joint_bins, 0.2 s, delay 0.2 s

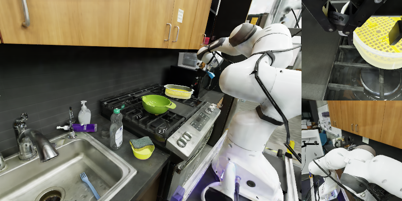R joints -79 55 31 -69 -7 121 -67, 462 -609 347, 29 17 -94, 21 -97 -11, 61. Camera 12 539 687, 55 -74 -39, -77 -63 11

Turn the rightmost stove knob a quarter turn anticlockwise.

126 126 122 125 135 132 148 207
